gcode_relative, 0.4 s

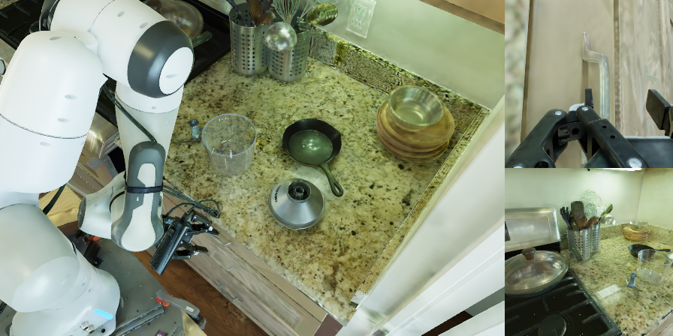R 300 -52 -118, 56 -48 -68, -78 -3 -63, 56. Camera 60 -422 852, 42 38 -83, 67 -74 0

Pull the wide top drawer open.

G91 G1 X-6.9 Y1.4 Z7.0 A-0.2 B1.3 C0.3 S12.1
